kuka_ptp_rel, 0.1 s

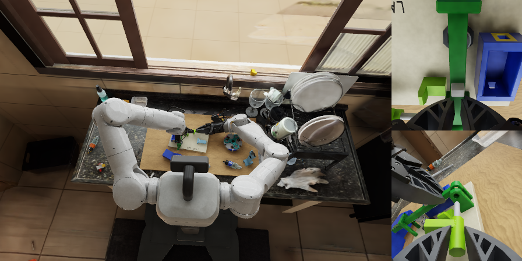R joints -30 -49 -1 -65 80 12 61, 433 -18 53, -7 96 -26, 80 -10 -59, 14. L joints 148 68 -130 -113 12 -4 -40, 416 75 61, 32 -5 -95, 11 99 -2, 12. Camera -178 -25 1209, 47 2 -88, 6 -100 1

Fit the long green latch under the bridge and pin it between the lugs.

R: GRIP(0.0)
L: PTP_REL {A1 0.19, A2 0.37, A3 -0.12, A4 0.77, A5 -0.69, A6 -0.95, A7 -0.20}
L: GRIP(0.0)
